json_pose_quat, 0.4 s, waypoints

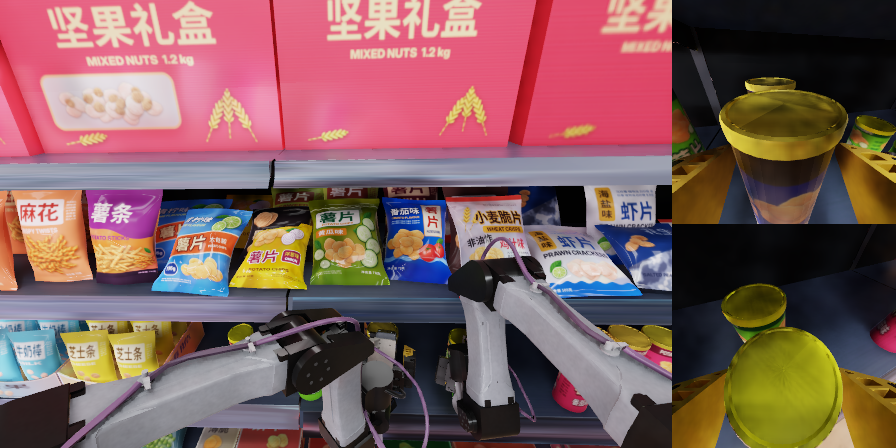R 429 -292 -252, 81 -36 -46, -40 -91 1, 92. L 429 -80 -178, 98 -18 -2, -18 -98 2, 92. Camera -132 -6 385, 91 5 -40, 4 -100 -2
{"right": {"position": [0.429, -0.292, -0.252], "rotation": [0.110, 0.837, -0.175, 0.506], "gripper": 0.092}, "left": {"position": [0.429, -0.080, -0.178], "rotation": [0.070, 0.710, -0.060, 0.698], "gripper": 0.092}}

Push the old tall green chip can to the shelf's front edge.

{"right": {"position": [0.387, -0.274, -0.250], "rotation": [0.102, 0.859, -0.183, 0.466], "gripper": 0.093}, "left": {"position": [0.386, -0.066, -0.188], "rotation": [0.051, 0.755, -0.072, 0.650], "gripper": 0.093}}
